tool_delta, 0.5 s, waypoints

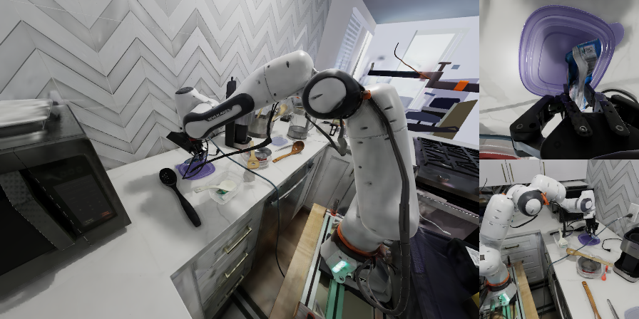R -189 423 680, 1 97 24, -81 -13 58, 31. Camera 480, 3 53 85, 100 -6 0

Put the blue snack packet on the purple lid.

R517511533495498502469
